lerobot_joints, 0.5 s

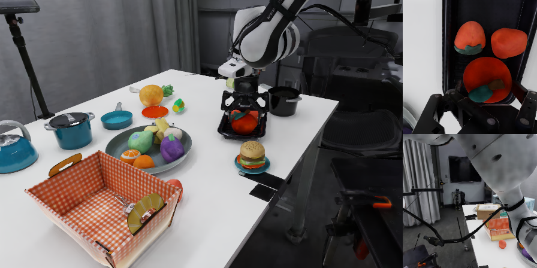R joints -56 35 12 -115 -12 149 -124, 437 -412 44, 0 0 -100, -100 2 0, 88. Camera 464 398 458, 12 -86 -49, -99 -13 -3
{"j1.pos": -55.9, "j2.pos": 34.6, "j3.pos": 12.5, "j4.pos": -114.7, "j5.pos": -12.3, "j6.pos": 148.8, "j7.pos": -123.6, "grip.pos": 100}

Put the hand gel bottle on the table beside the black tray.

{"j1.pos": -55.8, "j2.pos": 31.6, "j3.pos": 13.1, "j4.pos": -116.9, "j5.pos": -11.6, "j6.pos": 148.1, "j7.pos": -123.0, "grip.pos": 100}
